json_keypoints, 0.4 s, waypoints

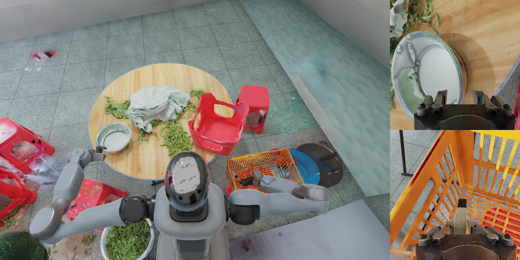R 324 -349 -151, 35 39 -85, 58 -81 -14, 24. L 436 570 107, 54 -1 -84, -84 8 -54, 45. Camera -191 -28 1330, 55 1 -84, 0 -100 -1
{"right": {"points": [281.8, -396.4, -49.4, 311.6, -331.5, -148.3, 336.7, -366.8, -154.2]}, "left": {"points": [370.9, 571.2, 208.1, 408.9, 573.1, 89.7, 463.3, 567.7, 125.0]}}

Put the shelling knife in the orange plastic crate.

{"right": {"points": [279.8, -400.8, -129.4, 316.0, -346.5, -230.6, 327.6, -363.0, -233.3]}, "left": {"points": [397.2, 572.0, 164.5, 434.5, 574.4, 46.0, 488.9, 569.3, 80.7]}}
